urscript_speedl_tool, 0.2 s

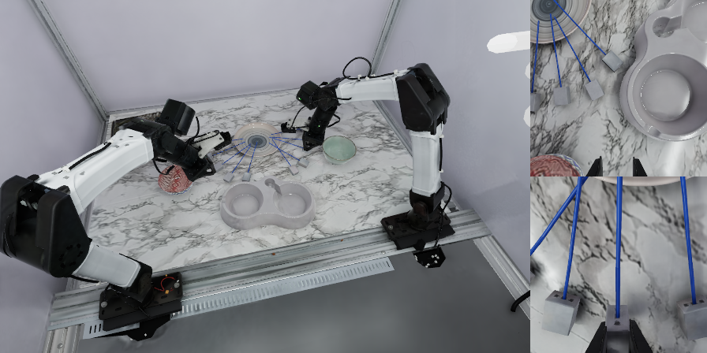R 151 725 682, -21 98 2, 22 3 97, 15. L -151 607 485, 39 86 31, 54 6 -84, 22. Camera 768, 0 80 60, 100 0 0

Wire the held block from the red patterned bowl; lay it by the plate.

speedl(in_tool([-0.008, -0.001, 0.030, 0.03, -0.06, -0.02]), a=5) # right
rq_move(255) # right
speedl(in_tool([-0.021, 0.003, -0.016, 0.00, -0.07, -0.20]), a=5) # left
rq_move(197) # left
